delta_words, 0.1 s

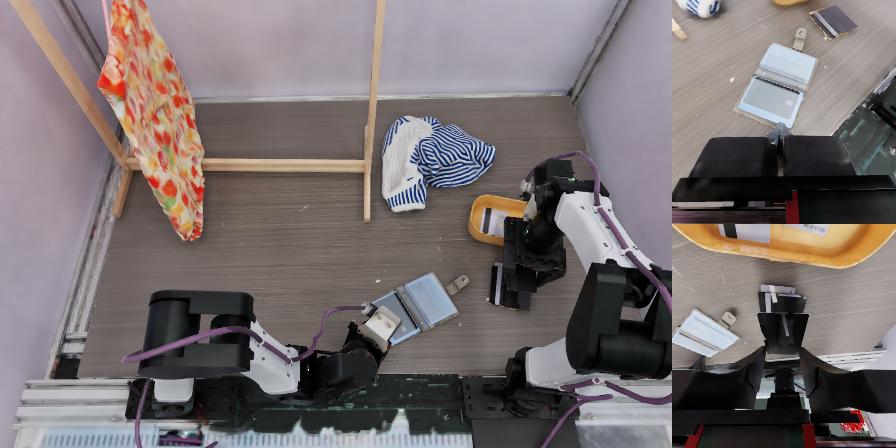R 332 877 381, 2 100 6, 99 -1 -16, 53. L 67 940 282, 63 42 66, 74 -5 -67, 0. Camera 960, -2 87 50, 100 3 0

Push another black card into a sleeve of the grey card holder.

R left 33 down 1 near 10 tipnear 3 ccw 12 tipright 3 close 4 L left 8 down 12 near 2 tipnear 1 cw 1 tipleft 3
